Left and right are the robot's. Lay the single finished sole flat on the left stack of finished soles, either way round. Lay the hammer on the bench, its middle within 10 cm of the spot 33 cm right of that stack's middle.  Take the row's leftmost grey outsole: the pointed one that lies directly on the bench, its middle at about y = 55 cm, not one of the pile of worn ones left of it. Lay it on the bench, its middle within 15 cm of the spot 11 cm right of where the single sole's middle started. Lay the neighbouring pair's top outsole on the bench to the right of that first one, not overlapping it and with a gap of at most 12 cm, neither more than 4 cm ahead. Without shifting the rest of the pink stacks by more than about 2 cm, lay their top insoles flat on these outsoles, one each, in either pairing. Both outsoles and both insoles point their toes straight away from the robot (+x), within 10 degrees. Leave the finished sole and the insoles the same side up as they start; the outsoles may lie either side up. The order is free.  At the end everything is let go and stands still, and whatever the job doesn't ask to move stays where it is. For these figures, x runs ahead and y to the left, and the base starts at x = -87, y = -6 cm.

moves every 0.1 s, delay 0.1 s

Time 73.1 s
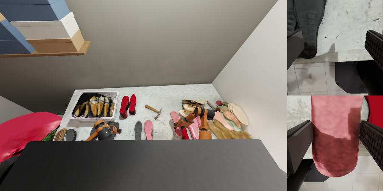C553 R572719321491600500599509491053e581647245 L443708310500599514600500500070e394649244 E500554

R393528495498502503500e460492507
R395523489e462490506
R403519485e464489505
R413514483501500500500e467489505
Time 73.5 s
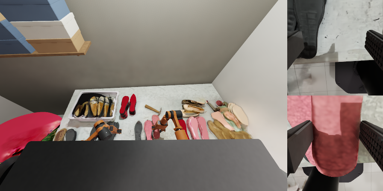C553 R527731318488599498599512488053e565643248 L443708310500599514600500500070e394649244 E500554

R427510482502500500500e472489503
R443507484e477491502
R458504487502499500500e483492502
R477502493e491496501
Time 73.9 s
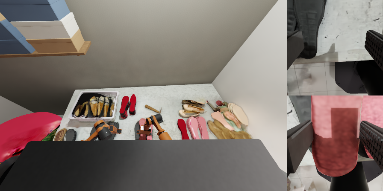C553 R499735311488599500599512487053e554639249 L443708310500599514600500500070e394649244 E500554

R491501498e496498501
hold
hold
hold
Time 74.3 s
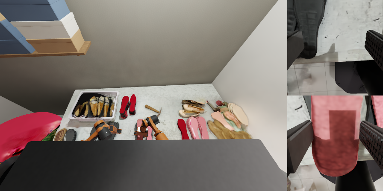C553 R495735310488599501599512488053e551638250 L443708310500599514600500500070e394649244 E500554

hold
R494512499500500498500
R487525497500500496500
R484528496500499495500
R484528497500498495500
R490515499500499498516e501494530
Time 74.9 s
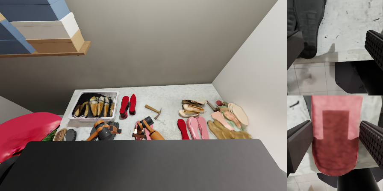C553 R489746308494600500599506488053e547634257 L443708310500599514600500500070e394649243 E500554

R500502506501499499516
R500500501501500500513
hold
hold
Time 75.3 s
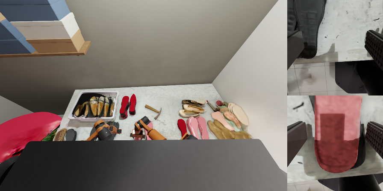C553 R488747309495600502599505489068e547633263 L443709310500599514600500500070e394649243 E500554

hold
hold
R500486500
R500471500
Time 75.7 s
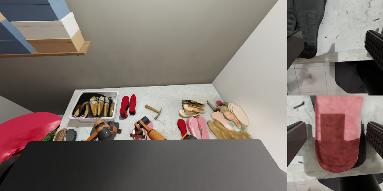C553 R488746309495600502599505489068e548634262 L443709310500599514600500500070e394649243 E500554

R514461498501498499500
R524454498503497499500
R536461496504498498500e538522481
R545469494504497498500e544521486
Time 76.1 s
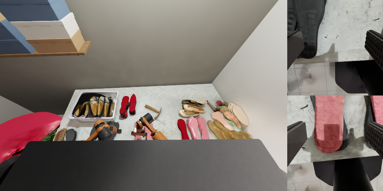C553 R494729309496600505600504491068e556640254 L443709310500599514600500500070e394649243 E500554

R547470496505497499500
R548471495504498498500
R548471494504497498500
R547470495504497498500
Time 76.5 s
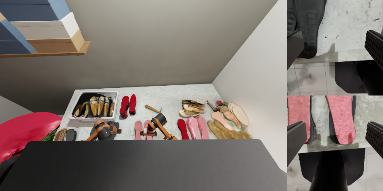C553 R514715307498599512600502496068e573647248 L443709310500599514600500500070e394649243 E500554

R548470495504497498500e539507493
R547470495504497499500e539505493
R528484497503499499500
R507497499
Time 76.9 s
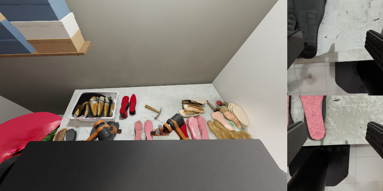C553 R533703305500599517600500501068e586649244 L443709310500599514600500500070e394649243 E500554

hold
hold
hold
hold
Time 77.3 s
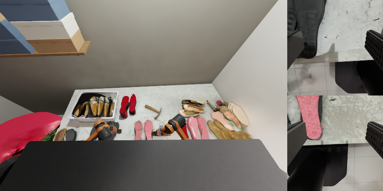C553 R534703305500599517600500501068e588649244 L443709310500599514600500500070e394649243 E500554

hold
hold
hold
hold
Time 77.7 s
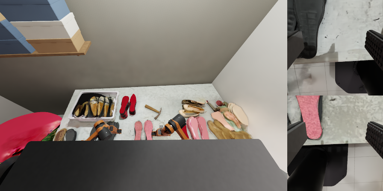C553 R534703305500599517600500501068e588649244 L443709310500599514600500500070e394649243 E500554

hold
hold
hold
hold
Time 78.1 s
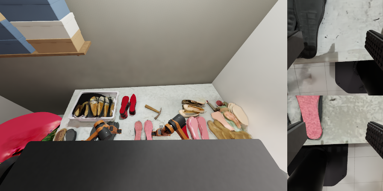C553 R534703305500599517600500501068e588649244 L443709310500599514600500500070e394649243 E500554

hold
hold
hold
hold
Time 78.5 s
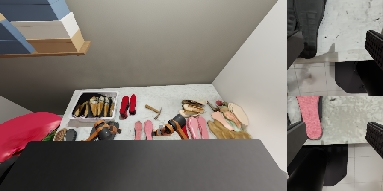C553 R534703305500599517600500501068e588649244 L443709310500599514600500500070e394649243 E500554

done
